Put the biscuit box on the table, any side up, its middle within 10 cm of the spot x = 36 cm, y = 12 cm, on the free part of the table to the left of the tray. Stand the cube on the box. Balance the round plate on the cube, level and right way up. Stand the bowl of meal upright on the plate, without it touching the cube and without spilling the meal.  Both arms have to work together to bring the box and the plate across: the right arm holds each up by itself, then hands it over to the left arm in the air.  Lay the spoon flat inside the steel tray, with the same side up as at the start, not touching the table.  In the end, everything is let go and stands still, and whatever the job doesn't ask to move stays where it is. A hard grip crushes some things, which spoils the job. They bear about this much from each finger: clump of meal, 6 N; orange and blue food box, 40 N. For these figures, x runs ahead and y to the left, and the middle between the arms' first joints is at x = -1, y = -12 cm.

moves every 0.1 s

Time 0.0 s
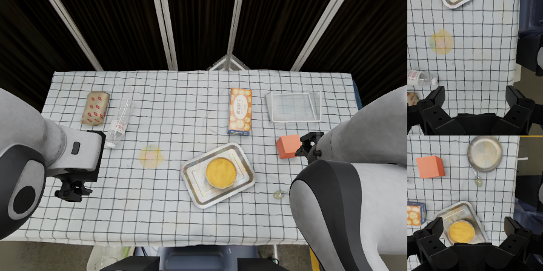C567 R559629281500600501501501400085e559547162 L433632281499600500498500400085e434547162

R498504507500501499460
R496508513500501498460
R493516525499502498460
R489524535498502497460
R489527538497502497460
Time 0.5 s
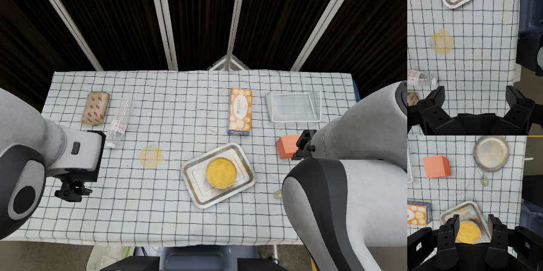C567 R558631286501600505500505400034e558545165 L433632281499600500498500400085e434547162

R487530543496502498460
R487531546496502498474
R487531549496503498489
R490525538496502498500
R489525539496502498500
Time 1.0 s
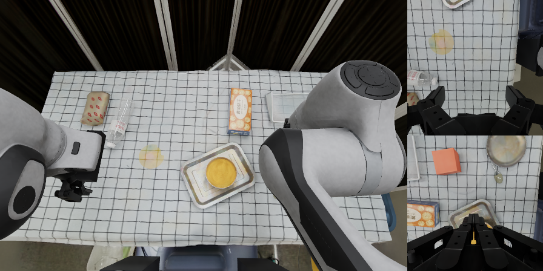C567 R553640299502600503499503400002e557540184 L433632281499600500498500400085e434547162

R490525540497502497500
R489527544498502497499
R491522536498502497499
R491525537498502497499
R490526540498502497499
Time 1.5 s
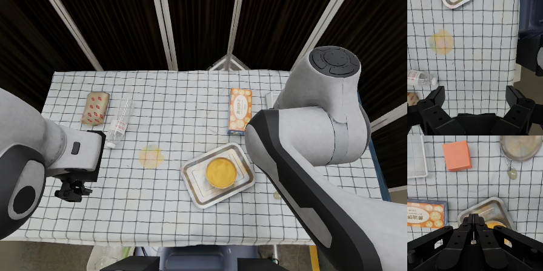C567 R550646311504600502498502400002e557538199 L433632281499600500498500400085e434547162

R489529545498502496499
R491524536498502497499
R490527539498502497499
R490528541498502497499
R488529545498502497499
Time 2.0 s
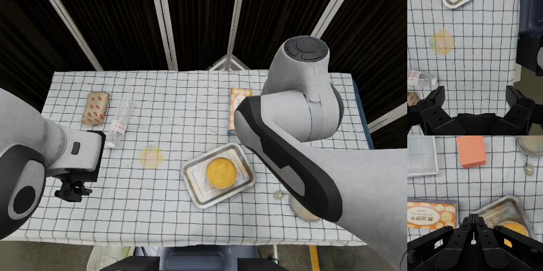C567 R547653323507600501496502400002e556540215 L433632281499600500498500400085e434547162

R490525537498501498499
R488527539499501498499
R488528541499502497499
R487530545499502497499
R488525537499502498499
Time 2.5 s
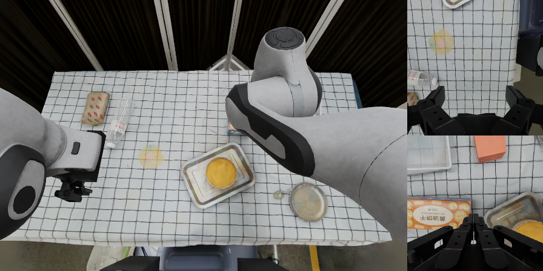C567 R543660335508600501495501400002e556545229 L433632281499600500498500400085e434547162

R487527539499502498499
R488528541499502497499
R487529545499502497499
R489525537499501497499
R491525535498502497499
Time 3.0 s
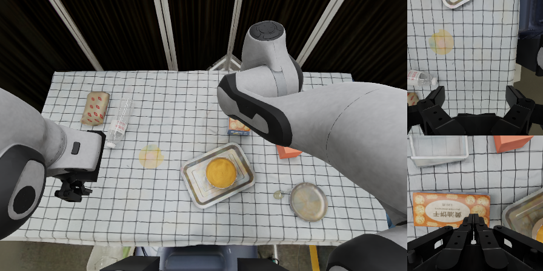C567 R539667346509600501494501400002e555551241 L433632281499600500498500400085e434547162

R493524531498502497499
R494521529498502496499
R495519527499502496499
R496517523499502496499
R497514518499501497499
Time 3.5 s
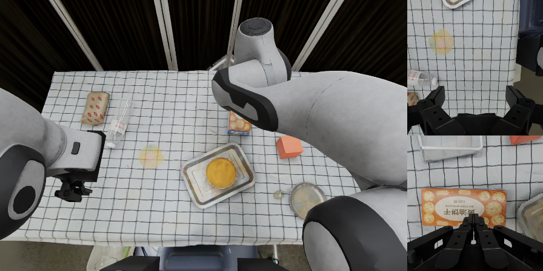C567 R536673355510599500493501400002e554558250 L433632281499600500498500400085e434547162

R498512515498501497499
R499511513498502497499
R499510513498502496499
R499511513499502496499
R498512513499502496499
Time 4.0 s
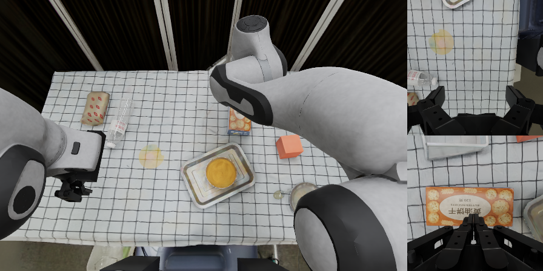C567 R536674358511599500492501400002e553560253 L433632281499600500498500400085e434547162

R498512511499501496499
R499510509499501497499
R501508507499501497499
R502507505499501497499
R502506504499501497499
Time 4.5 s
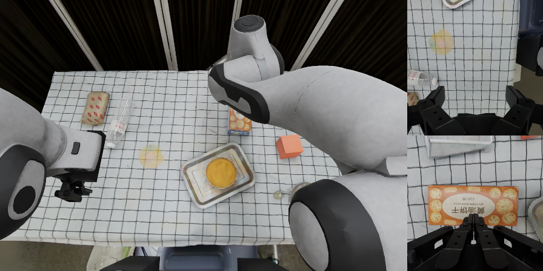C567 R535676360512599500492501400002e552562255 L433632281499600500498500400085e434547162

R501506503499501497499
R500506503
R499505503
R500503502
hold
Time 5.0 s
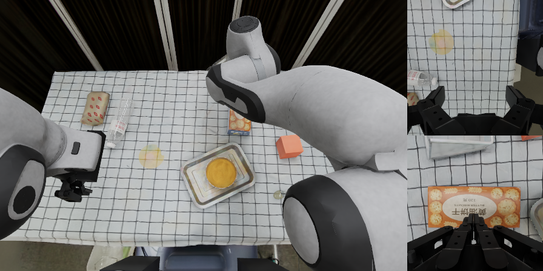C567 R535678361514599499492500400002e551564257 L433632281499600500498500400085e434547162

hold
R501498499
R500498499
R500498498
R500498498
R500498498
R500498498
R500498498
R500498498
R496505499
R492512499
R485522500500501500499
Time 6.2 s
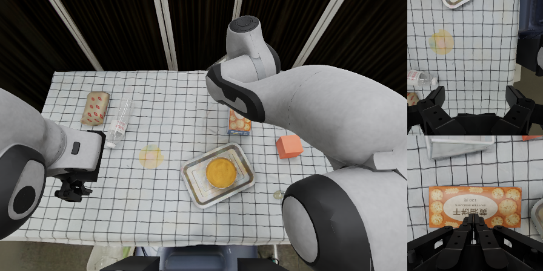C567 R535678361514599499491500400002e551564257 L433632281499600500498500400085e434547162

R481530500
R481531502
R483531505
R486528507
R490521509
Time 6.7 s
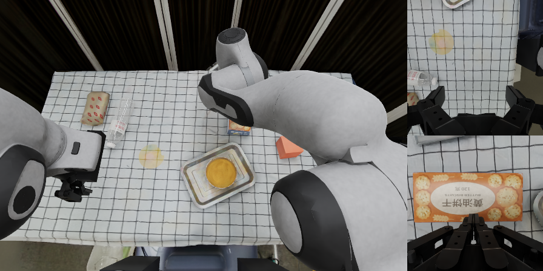C567 R529686359515599497491499400002e549567259 L433632281499600500498500400085e434547162

R493515510
R496510510
R496510510
R496512509
R495515509
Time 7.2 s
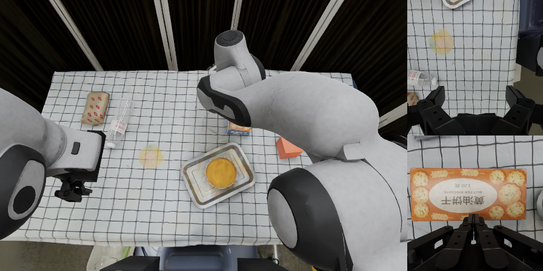C567 R528688360514599497491499400002e548569261 L433632281499600500498500400085e434547162

R494517509
R495516509
R495516509
R495516509
R496514509
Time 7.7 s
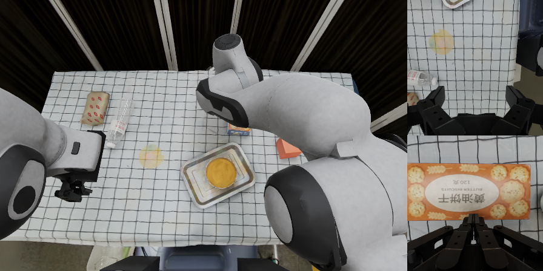C567 R527691360514599497491498400002e548571262 L433632281499600500498500400085e434547162

R496512509
R497510509
R498508509
R498507508
R498507508
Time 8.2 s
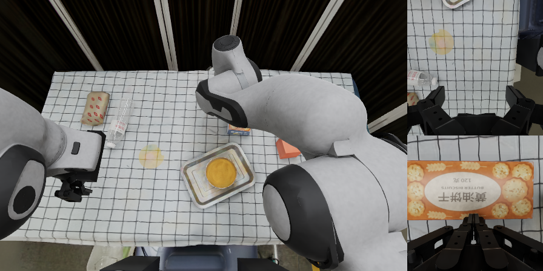C567 R527692360514599498491499400002e547571262 L433632281499600500498500400085e434547162

R498507507
R499506505
R499506504
R499505503
R499505502
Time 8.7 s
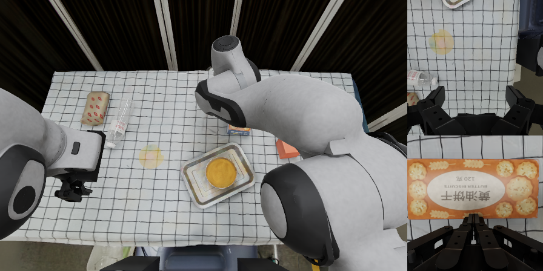C567 R526693361514599499490500400002e547572263 L433632281499600500498500400085e434547162

R500504502
R500504501
R500504501
R500504501
R500504501
R501504501
R501504501
R501504501
R501504501
R501504501
R492503501500501502499
R484503502500501504499
R477506502500500506499
R472509502500500508499
R471513501500501509499
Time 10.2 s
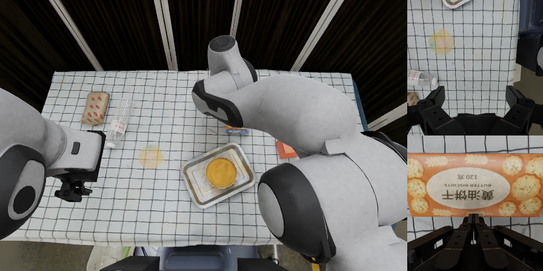C567 R522694363512599501491502400002e546574264 L433632281499600500498500400085e434547162

R472516499499501509499
R476520498498501506499
R480522497497501503499
R487516496497502502499
R492508496497502501499
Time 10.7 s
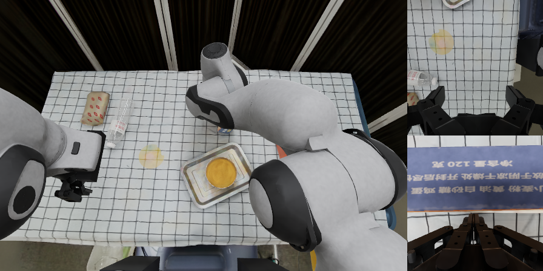C567 R514701363508600501491501400002e544579266 L433632281499600500498500400085e434547162

R497499497
R500492498
R492481499
R483473498
R482453496
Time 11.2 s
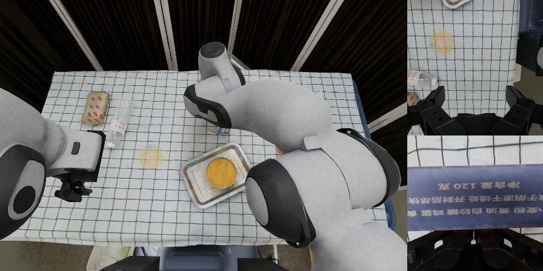C567 R512700365508600501490502400002e543580267 L433632281499600500498500400085e434547162

R484435494498500501499
R490439491497492502499
R495449489497484503499
R499464487496476503499
R501477486495473503499
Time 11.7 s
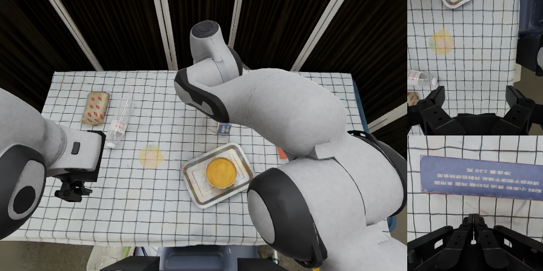C567 R508684367509600503504503400002e543574263 L433632281499600500498500400085e434547162

R503483485495471503499
R505483485495471503499
R507481486495470502499
R509478486496470502499
R512479487496470501499
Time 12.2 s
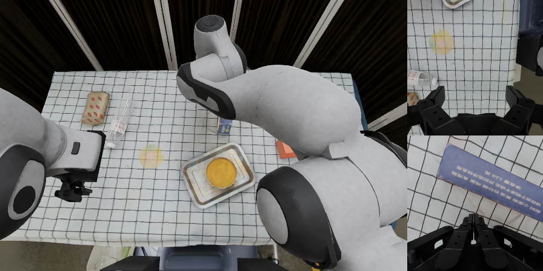C567 R508680368505600503538500407002e546573263 L433632281499600500498500400085e434547162

R514481488497470501499
R517485488497469501540
R518488488497469501540
R518491488497469500540
R518492488497469500540
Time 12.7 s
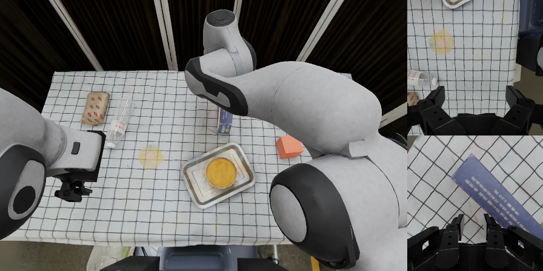C567 R513678369503600503567500426035e550572263 L433632281499600500498500400085e434547162

R516493488497469500540
R515494489497469501540
R515495490497469501532
R515495491497469501519
R514496491497470501507
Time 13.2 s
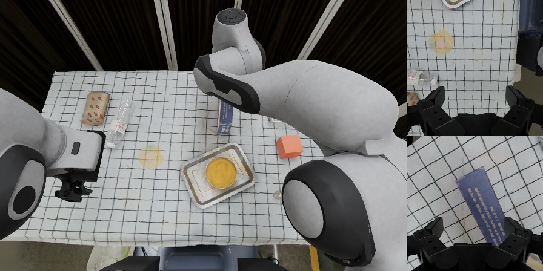C567 R518678370502600502589499454085e554572263 L433632281499600500498500400085e434547162

R512497491497473501500
R510498491497477501500
R509498491497478501500
R509498491497477501500
R509498492498478501500
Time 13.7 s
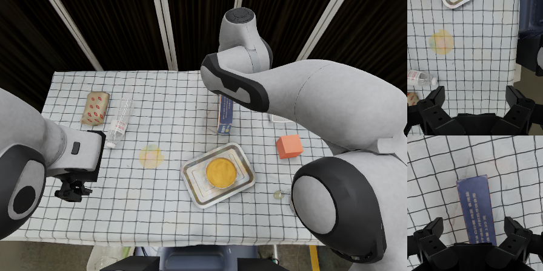C567 R522678371501600502597500476085e557572264 L433632281499600500498500400085e434547162

R506497492498483501500
R504497492498489500500
R501496491498493500500
R499496491498494500500
R499496491498495501500
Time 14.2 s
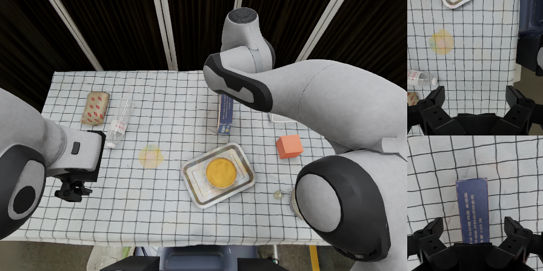C567 R523678371501600502599500486085e558572264 L433632281499600500498500400085e434547162

R500496491498495500500
R501496492498496500500
R502497493
R502498495
R501498496
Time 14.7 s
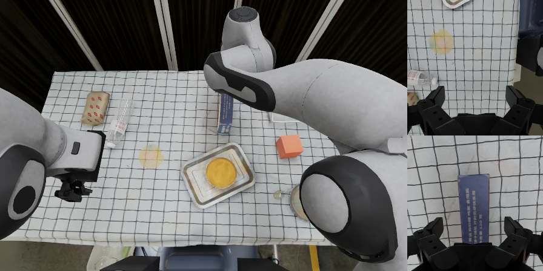C567 R523678370500600500600500490085e559572264 L433632281499600500498500400085e434547162

R501498496
R500497497
R500497498
R501497499
hold
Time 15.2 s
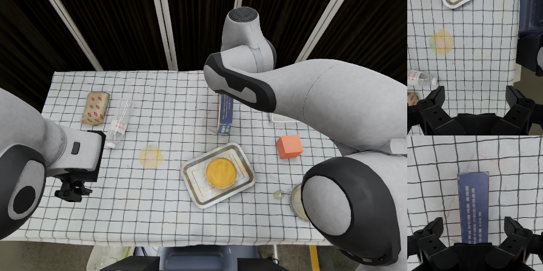C567 R523677369500600500600500491085e559571263 L433632281499600500498500400085e434547162

hold
hold
R500502501
R500502501
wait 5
R499501501
R499511502500499501500
R499522502500497501500
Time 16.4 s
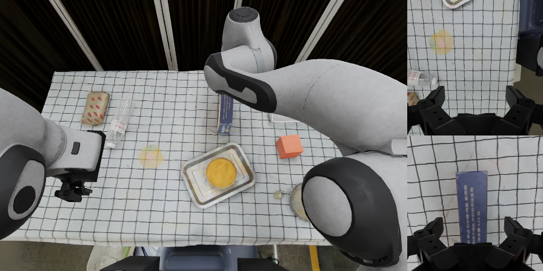C567 R524678368501600499600499491085e560571263 L433632281499600500498500400085e434547162

R498531502
R498537503501497501500
R498539504
R498537505
R498525505
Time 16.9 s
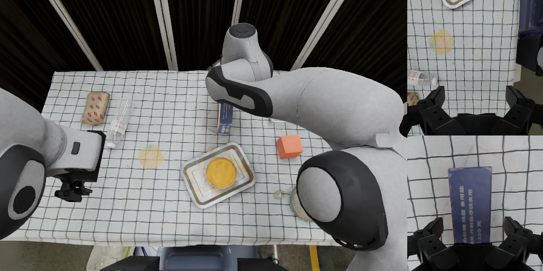C567 R524690368499600499600500491085e560576266 L433632281499600500498500400085e434547162

R498514505
R498505506501498499460
R498500506501498499460
R498499506502498499463
R498499506501498499478
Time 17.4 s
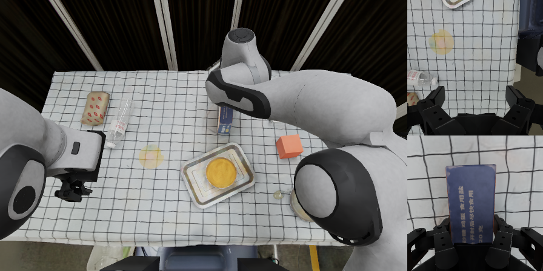C567 R524692368500600499600500492049e560577267 L433632281499600500498500400085e434547162

R498499506501499499493
R499499505
R500500504
R500500503
R500501502
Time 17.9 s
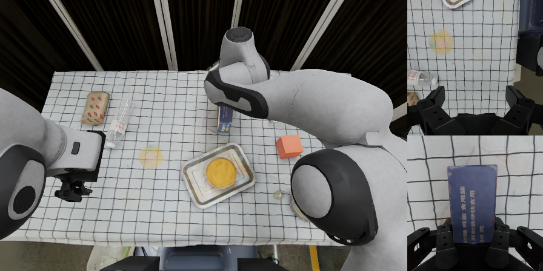C567 R523692369501600500600499493045e559577267 L433632281499600500498500400085e434547162

hold
hold
hold
R500489499
R500479499
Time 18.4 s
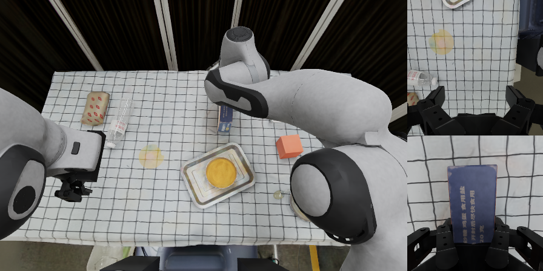C567 R524692369501600500600499493045e559577267 L433632281499600500498500400085e434547162

R500460499
R499444497
R499440494
R498442492
R498460490
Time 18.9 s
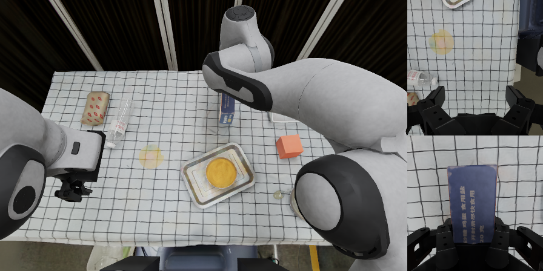C567 R524676372503600501600497494045e558573264 L433632281499600500498500400085e434547162

R499478489499501503500
R499492489498501503500
R499499489498501504500
R499500489498501504500
R498499489498501504500
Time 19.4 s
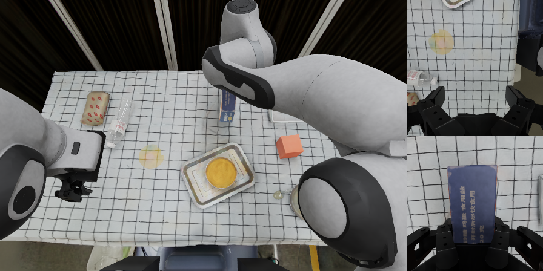C567 R524673371502600501600498493045e558571263 L433632281499600500498500400085e434547162

R499499491499500503500
R499497493
R500496495
R500495497
R500496499
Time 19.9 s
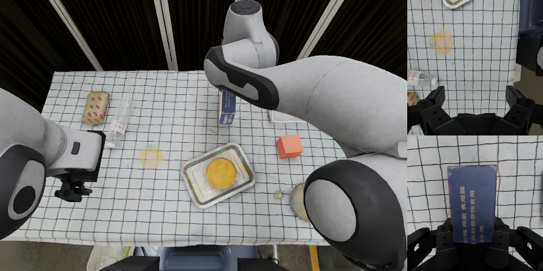C567 R524672369500600500600500493045e559569262 L433632281499600500498500400085e434547162

R500498500
hold
R500502501
R500503502
R500502502
R500502502
R500501502
R500501502
R500501502
R500501502
R493501495499509500500 L504504505501497494500
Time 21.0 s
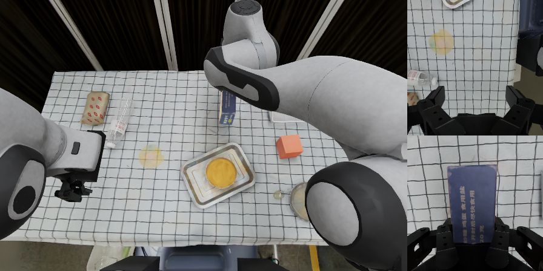C567 R524672368500600500600500493045e559569261 L433632281499600500498500400085e434547162

R485501487499517500500 L507507510502494489500
R475501477499524499500 L513514519502492485500
R468500467499526498500 L517521525502492483500
R471498467499521498500 L516522524501494486500
R472495464500521497500 L520527528501494486500
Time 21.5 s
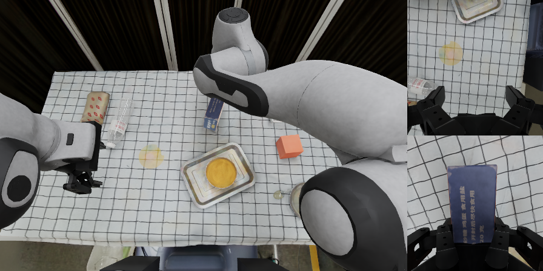C567 R514674362498600498595501469045e556567259 L437636287514599505508503400085e432545167

R474493463500522497500 L523528532501494485500
R480493467500520497500 L522525529501495486500
R478493465500521497500 L522527531501495486500
R476494463500522498500 L522527534501494486500
R479495467500520498500 L520523531501495487500
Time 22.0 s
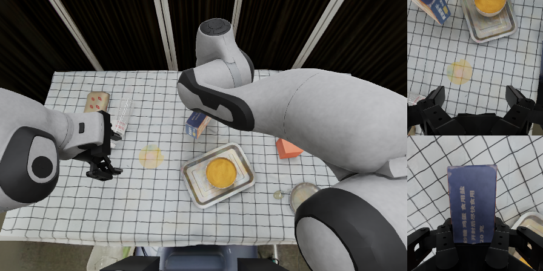C567 R504673351498600497585500447045e552562254 L444644296530595509517504402085e430541180

R477495465500521498500 L520525534501495487500
R476495463500522497500 L521525537502494486500
R479495468500520497500 L518522534502495488500
R476495465500521497500 L517524534501495488500
R474495464500523498500 L518524534501494487500
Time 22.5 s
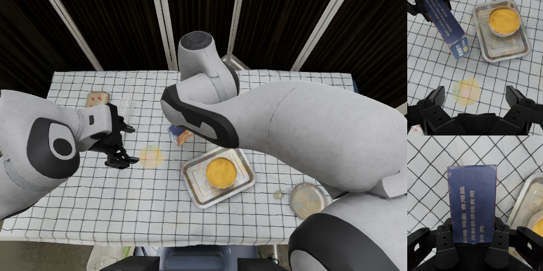C567 R494673340499600496569498428045e548558250 L452652306545588514525502403085e429539194

R479496469501520498500 L515520531502495489500
R480496469501519498500 L511517526502495490500
R483495472501517498500 L508513521502495491500
R485495474500517498500 L506509518502495491500
R487495477500515498500 L504507515502496492500
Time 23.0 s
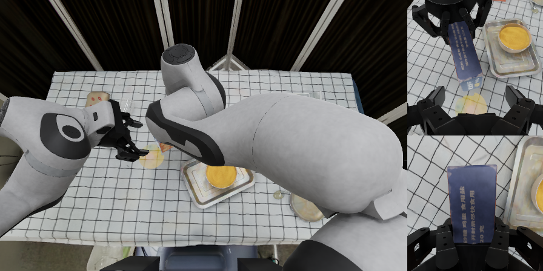C567 R485673331498600496553497415045e545555246 L456656313555581519532500405085e430538204

R491495482501511498500 L503506512502497494500
R493496485501511498500 L502505509501499497500
R495496486501511499500 L502504507
R495497487501512499500 L502502506
R495496487501511499500 L502502506
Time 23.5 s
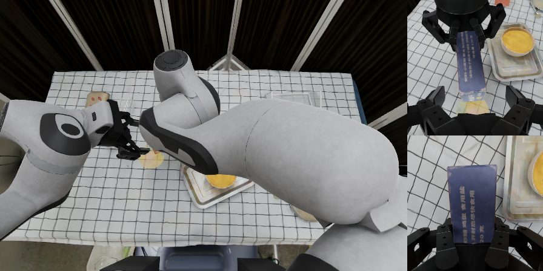C567 R482673327498600496543497410045e543554244 L456657314557579521534500406085e430539206

R495496487500511498500 L502502505
R495496487500511498500 L502503505
R496496488500509498500 L501503503
R498496490501507498500 L501502502
R500496492501505498500
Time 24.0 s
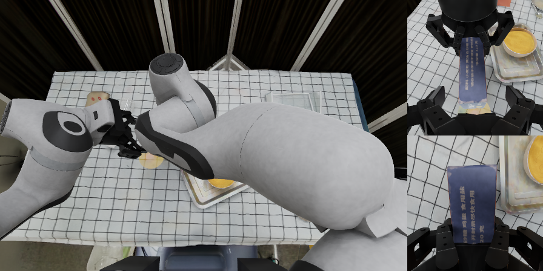C567 R479673325498600496535497406045e542554243 L456658316557579521534500406085e430539208

R501495493501503498500
R502495494501503499500 L500498499
R502495494 L500498499
R502496494 L500498498
R501496495 L500499498
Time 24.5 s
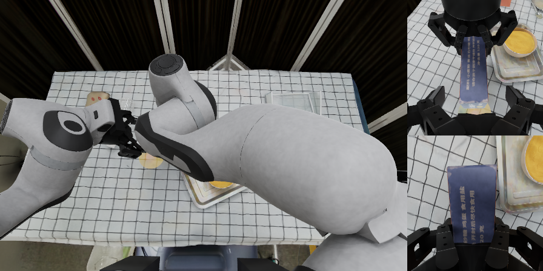C567 R480673324498600496533497406045e542553242 L456658316558579520533500406085e431539209

R500497496 L500499499
R499498498
R500500499
hold
R500502502
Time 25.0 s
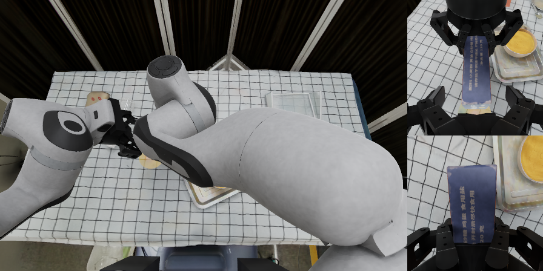C567 R480671323499600497532497405045e542552240 L456658316558579520533500406085e431539209

R500502502
R499501502
R499501501
R498501501
R498501501
R498501501
R498501501 L505505500
R499501501 L510511502
R499501501 L516520503
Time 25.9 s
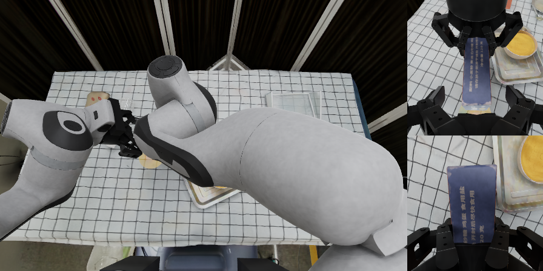C567 R480672323499600497532497405045e542552240 L458658316559578522534500406085e431539209

R498501501 L521529505
R498501501 L522535506
R499501501 L520537508499500504500
R499501501 L513529508499500504500
L507520509499499504500
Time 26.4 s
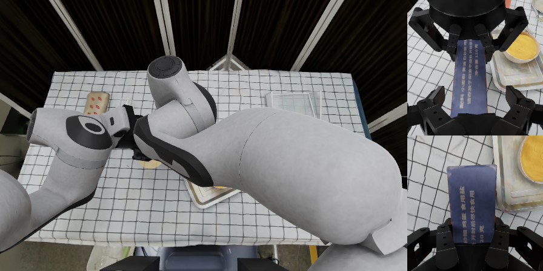C567 R480672323499600497532497405045e542552240 L465666316560577521533499406085e434540215

L502513509499499503500
L500508509500499503500
L500507507500499503460
L500508506500499503460
L500508505500500503462
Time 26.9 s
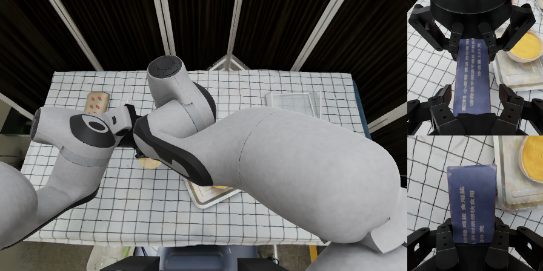C567 R480672323499600497532497405045e542553241 L464667317559578522534500406059e435540217

L501507504499500502478
L502505502499500501494
L502504500
R499497500 L501502500
R498496500
